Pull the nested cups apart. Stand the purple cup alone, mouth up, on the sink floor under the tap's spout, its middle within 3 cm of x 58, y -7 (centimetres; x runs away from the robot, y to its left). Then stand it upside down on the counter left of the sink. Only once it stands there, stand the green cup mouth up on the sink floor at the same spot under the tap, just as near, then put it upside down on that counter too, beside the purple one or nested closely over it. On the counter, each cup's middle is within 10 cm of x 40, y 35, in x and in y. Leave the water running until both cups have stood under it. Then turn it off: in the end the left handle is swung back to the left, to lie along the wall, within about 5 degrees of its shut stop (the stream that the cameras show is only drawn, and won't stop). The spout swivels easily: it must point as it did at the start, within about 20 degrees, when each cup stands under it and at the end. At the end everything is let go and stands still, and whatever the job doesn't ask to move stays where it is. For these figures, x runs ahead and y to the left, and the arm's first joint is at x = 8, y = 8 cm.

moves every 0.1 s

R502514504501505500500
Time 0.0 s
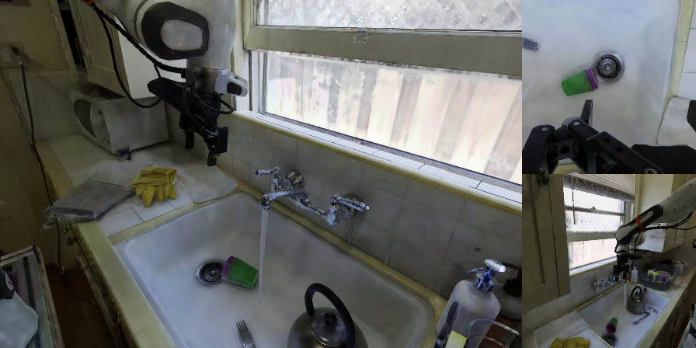C528 R466574403481598506430483569089e393462330

R504529507501509499500
R505541511502513499500
R504549512503516499500
R503551514503517499500
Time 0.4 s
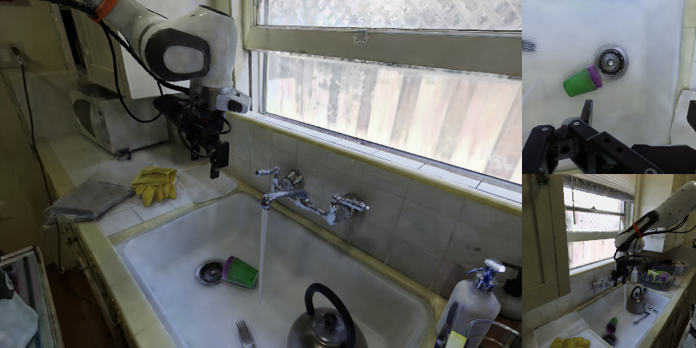C528 R468585405484598509438482576089e397463334

R503550514502517499500
R503549514502518498500
R502549514502519498500
R502547514502519498500
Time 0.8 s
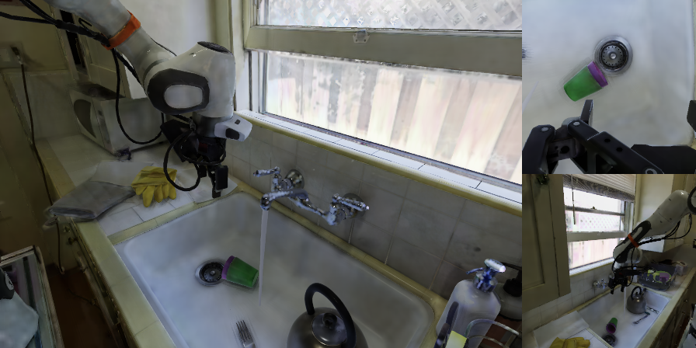C528 R470598408487598513449482584089e402464339

R501548513501519497500
R501548512501520497500
R500543511501518497500
R500544510501519496500
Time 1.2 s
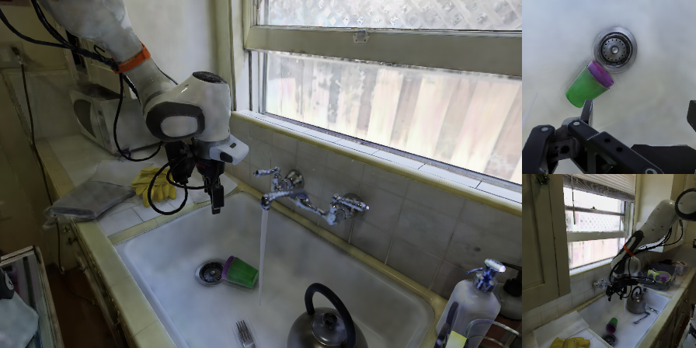C528 R470613411492599515466483593089e409468348

R500545510500521494500
R499536508500518495500
R498538508499519494500
R499539508499521493500
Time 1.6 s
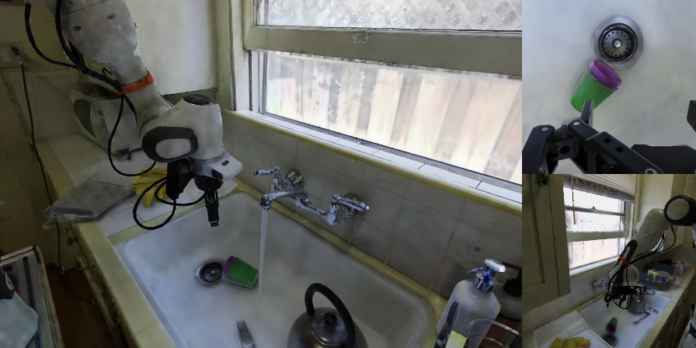C528 R470625413500599515482485597089e414473356

R499541507499523491500
R499544505499525490500
R500544503498525489500
R501543503498525489500
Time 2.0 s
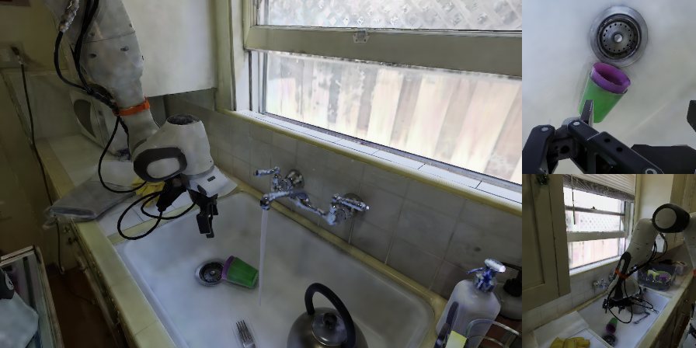C528 R469637414512598512504487599089e415481368

R503541503497525488500
R505540505498524487500
R508541506497524486500
R510540506498522486500
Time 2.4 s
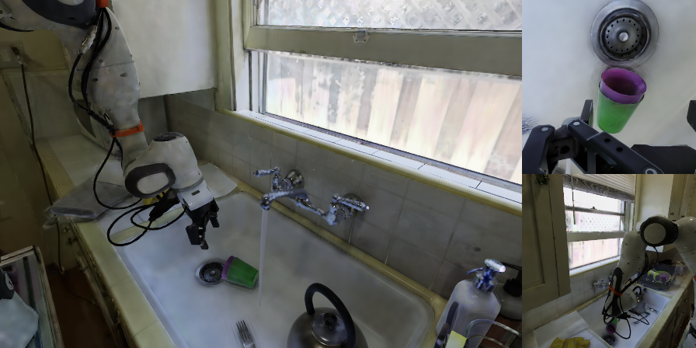C528 R467647415523597506523489597089e410490382

R511532506498517489500
R513528505499513491500
R515523503499510492500
R516519502500508494500
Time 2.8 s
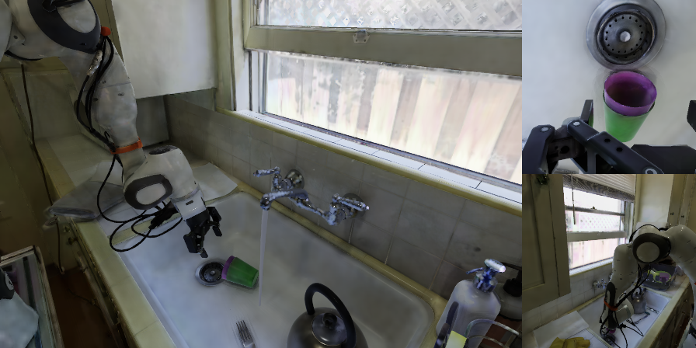C528 R468656415531595500536489593089e403501394

R514515502500507494500
R511513503500506495500
R509510503500505495500
R507510503500505496500
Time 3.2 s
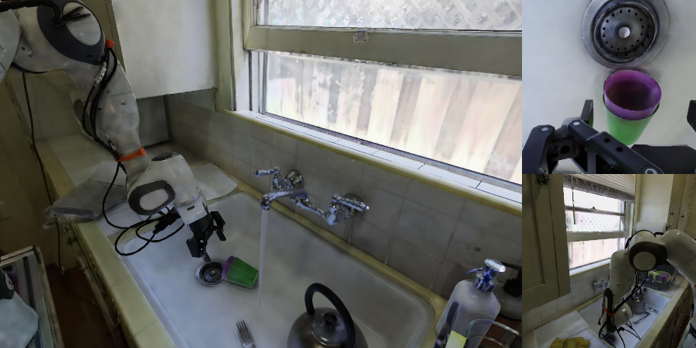C528 R470661415534594497541488591089e401508397

R506509502500504496500
R506509502500504497500
R506506501500504497500
R505503501500503497500
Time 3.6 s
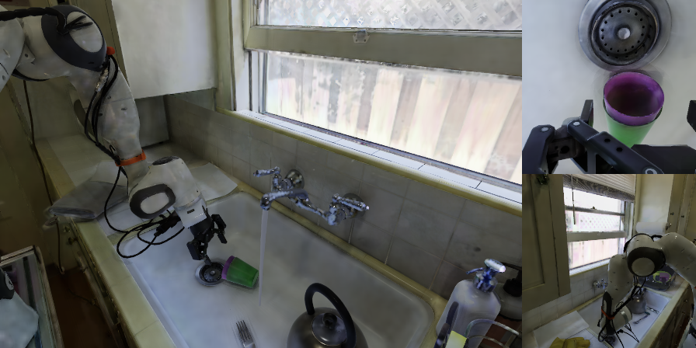C528 R471664415536593496543488590089e400511399

R504501501500502498500
R503500502
R503499502
R503498501
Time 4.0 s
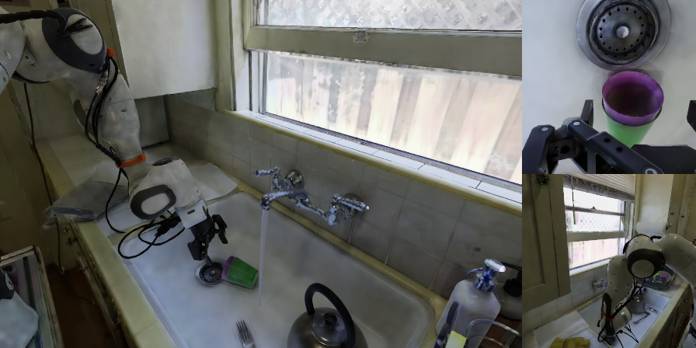C528 R472664416536593496543487589089e399512400

hold
hold
hold
hold
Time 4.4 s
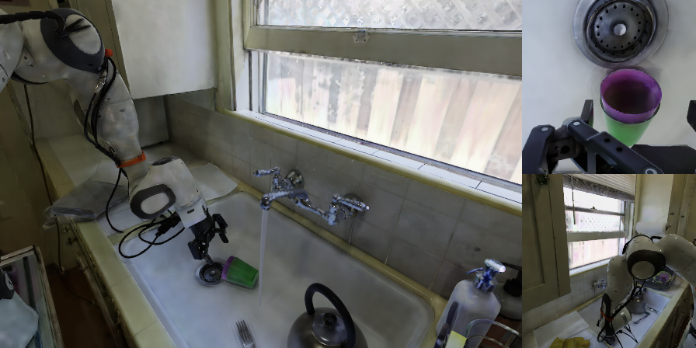C528 R472664416537593496544486589089e398513400

hold
hold
hold
hold
hold
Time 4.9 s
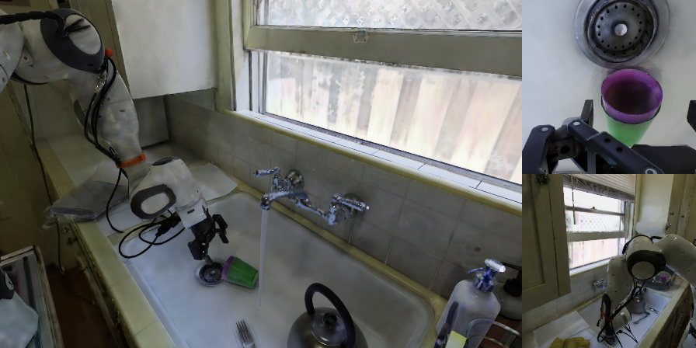C528 R472664416537593496544487589089e398513400

R506512498501499501500
R511521497501497502500
R513524497502496503500
R516525498502496502500
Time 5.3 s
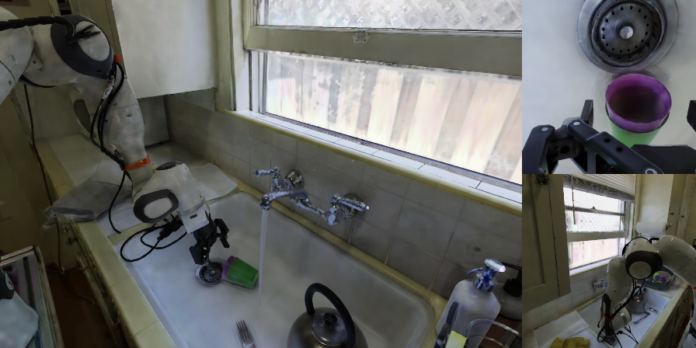C528 R473668414535594495545488589089e403515400

R516523501502496500500
R513520504502496499500
R509518506501495499500
R506515507501495499500
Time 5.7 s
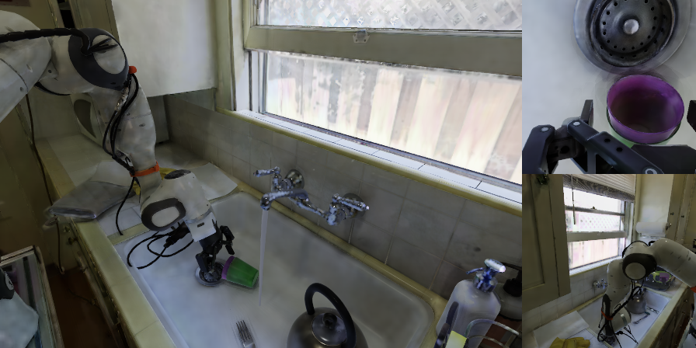C528 R477674413534594496545488589089e409520400

R505512506501496499500
R506511506501496499500
R506510505502496499500
R506511504502496499500
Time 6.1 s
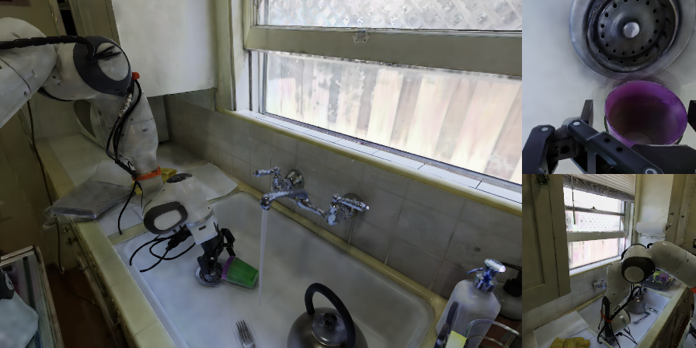C528 R477677414534594496544488589089e410522400

R506510504502496499500
R506507504501497499500
R504504504501496499500
R503502505501496499500
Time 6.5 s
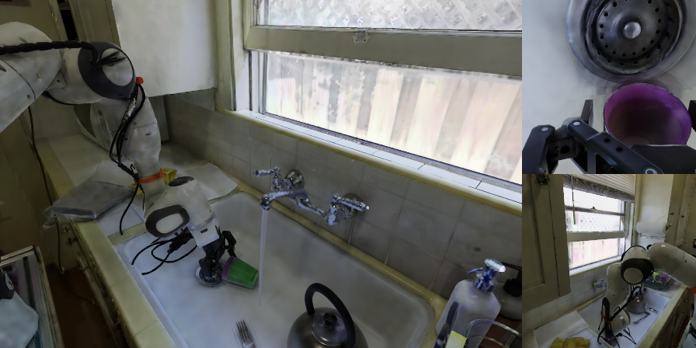C528 R478679414534594496544488589089e412525400

R502500504501496499500
R502500504501496499500
R502500503501497499500
R502500502501497499500
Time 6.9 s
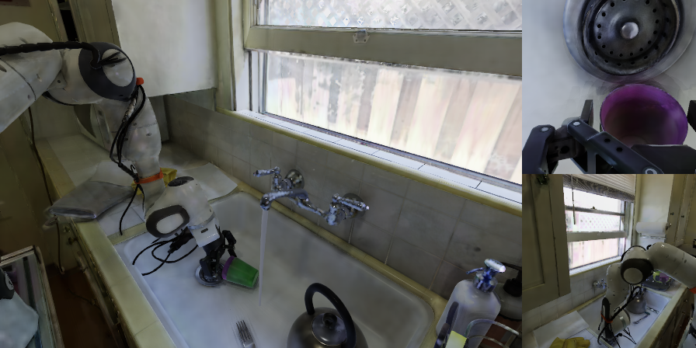C528 R479679414534594497543488590089e412525400

hold
hold
hold
hold
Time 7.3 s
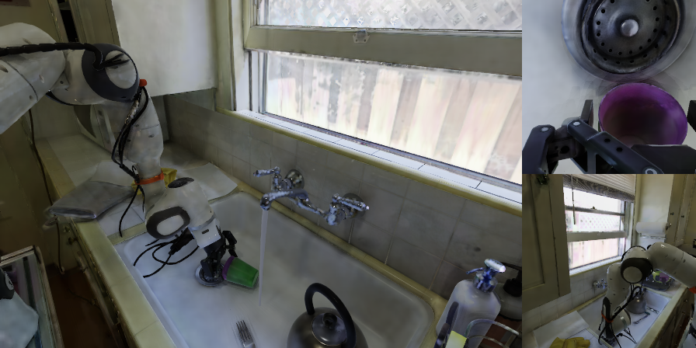C528 R479679414535594498541487590089e414525400

R498499501
R498499501
hold
hold
hold
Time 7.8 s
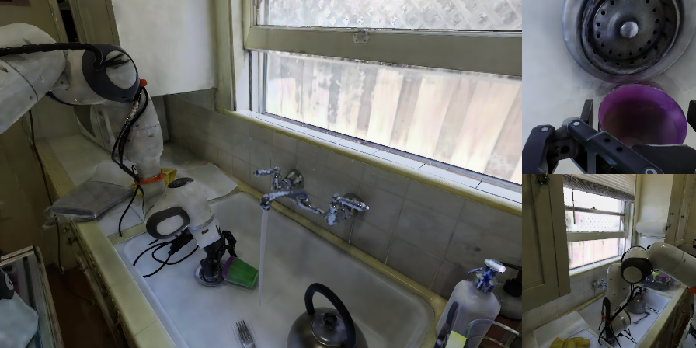C528 R479679415535594498541487590089e414525400

R499499500500500500460
R499499500500500500460
R499499500500500500460
R499499500500500500460
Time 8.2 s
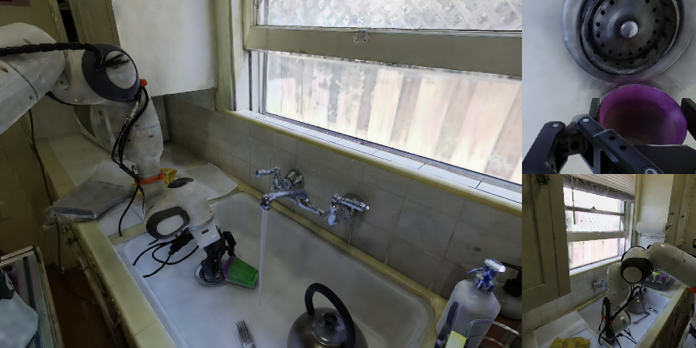C528 R479679415535594498541487590078e414525400

R499499500500500500460
R499499500500500500460
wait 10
R504499500500493500490
R508499502500486500490
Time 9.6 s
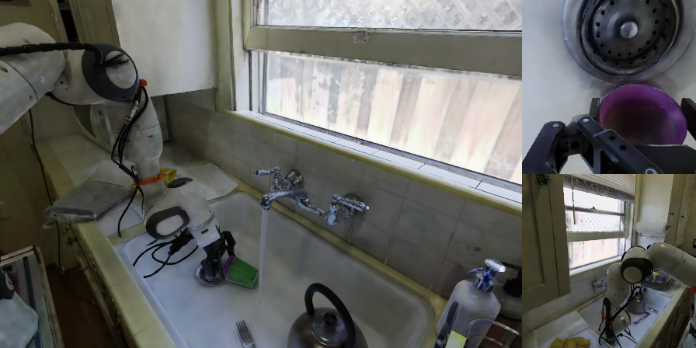C528 R479679415536593499538486592078e415525399

R512499503500480501490
R515499503500478502490
R517498503500476502490
R517498503500476502490
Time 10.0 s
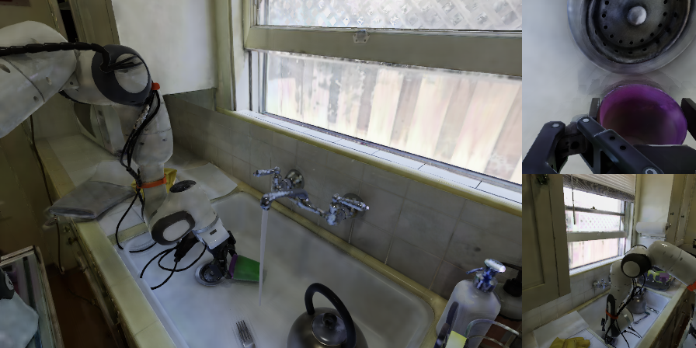C528 R482679416535593505520487597078e423524395

R519498504501475501490
R521499505501475501490
R527499505501481501490
R532499505500488501490
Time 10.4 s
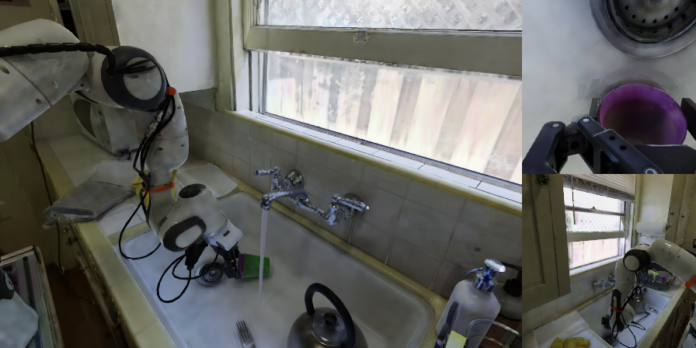C528 R487679417532594514496487599078e434524388

R527500507500493500490
R517502507500496501490
R496503505
R481502502
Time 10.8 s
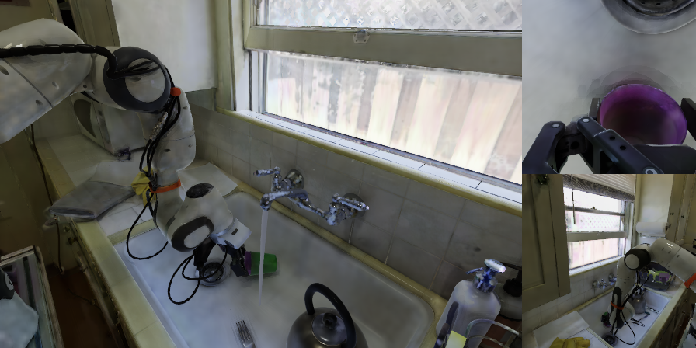C528 R492678418532593516491486599078e437524385

R468500498
R459497494
R461494493
R459491492
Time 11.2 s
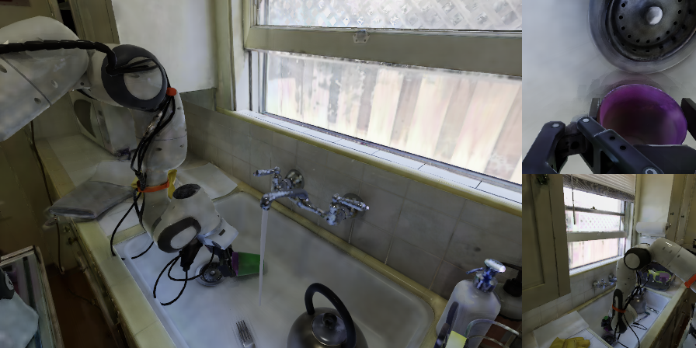C528 R481678418530594517488486598078e434522387

R458489492
R461489492500503499490
R468484489497497502490
R475480487495492504490
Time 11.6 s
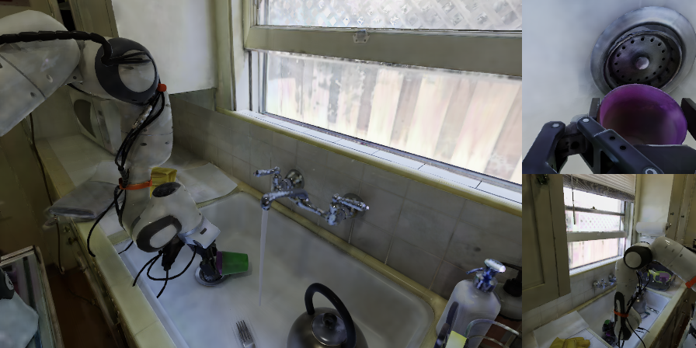C528 R470676417529594517487486598078e429520390

R489479485493486507490
R498480484492481509490
R505483482490478511490
R511486480489477511490
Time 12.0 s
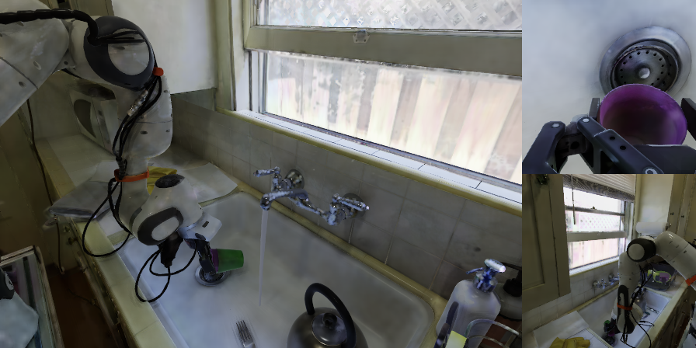C528 R466672414519597514469492595078e431511385

R512488480489476511490
R510489483489476511490
R509490485489476511490
R510491488489476510490
